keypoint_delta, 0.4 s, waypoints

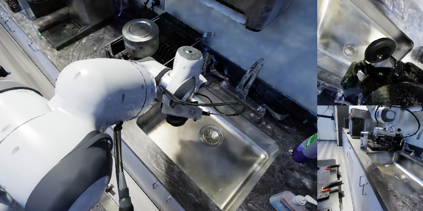R 85 740 434, -2 100 0, -98 -2 19, 80. Camera 798, 0 84 54, 100 -1 0

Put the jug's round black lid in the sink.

R527626465494498496516501508
